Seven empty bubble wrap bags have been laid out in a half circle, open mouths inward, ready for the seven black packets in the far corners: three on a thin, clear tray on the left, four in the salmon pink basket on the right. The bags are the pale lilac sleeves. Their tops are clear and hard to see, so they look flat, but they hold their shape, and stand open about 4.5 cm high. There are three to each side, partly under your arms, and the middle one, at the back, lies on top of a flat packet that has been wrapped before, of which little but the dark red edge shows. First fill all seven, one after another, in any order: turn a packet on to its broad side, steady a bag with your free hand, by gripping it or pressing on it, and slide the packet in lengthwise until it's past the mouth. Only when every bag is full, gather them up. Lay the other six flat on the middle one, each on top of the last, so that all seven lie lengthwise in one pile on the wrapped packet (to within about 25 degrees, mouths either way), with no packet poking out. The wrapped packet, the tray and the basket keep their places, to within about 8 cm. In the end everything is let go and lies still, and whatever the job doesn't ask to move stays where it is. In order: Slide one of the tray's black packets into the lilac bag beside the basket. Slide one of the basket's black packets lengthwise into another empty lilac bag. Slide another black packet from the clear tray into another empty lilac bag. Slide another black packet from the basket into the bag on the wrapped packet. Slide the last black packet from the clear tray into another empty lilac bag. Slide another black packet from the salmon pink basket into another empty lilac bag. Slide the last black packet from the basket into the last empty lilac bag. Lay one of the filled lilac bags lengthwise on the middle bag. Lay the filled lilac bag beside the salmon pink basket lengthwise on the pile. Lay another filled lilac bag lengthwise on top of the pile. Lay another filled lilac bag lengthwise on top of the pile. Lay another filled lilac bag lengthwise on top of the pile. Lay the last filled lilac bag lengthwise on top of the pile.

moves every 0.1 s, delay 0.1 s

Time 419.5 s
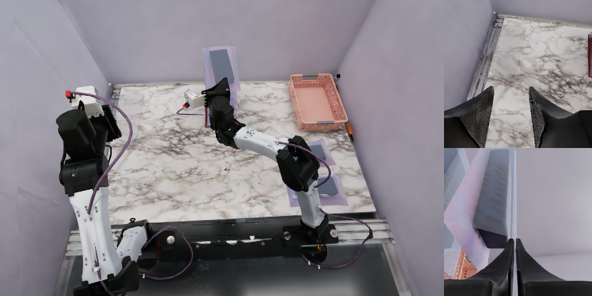C561 R503667416488493599501400493002 L416649356479530593598500522042

R500508501498500499499
R500516502497500499499
R499523503496500499499
R500527503495500499499
R500525503495500499499
R502519502495500498499
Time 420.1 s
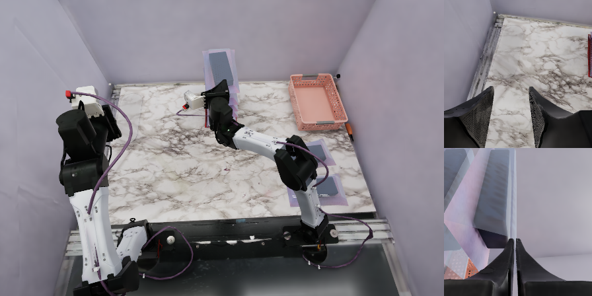C561 R502670417488495599501400495002 L416649356479530593598500522042

R502516501495500498499
R502515501494500497499
R502516501492500496499
R501515501493500496530
